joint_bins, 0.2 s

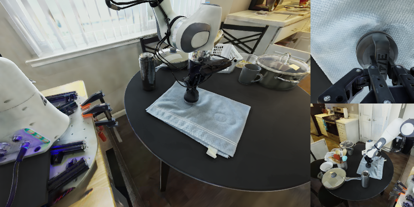R joints -11 43 7 -109 -8 152 -88, 615 -39 78, 0 0 -100, -100 0 0, 20. Camera 214 -398 478, 33 64 -69, 87 -49 -4

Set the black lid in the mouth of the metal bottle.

127 118 130 123 130 123 128 1
